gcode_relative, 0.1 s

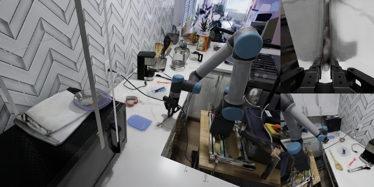R 368 192 25, 3 14 -99, 97 -24 0, 13. Camera 159 1153 875, 35 -74 -57, -90 -43 0

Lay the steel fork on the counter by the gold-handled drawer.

G91 G1 X0.0 Y0.0 Z0.0 A0.0 B0.0 C0.0 S3.1
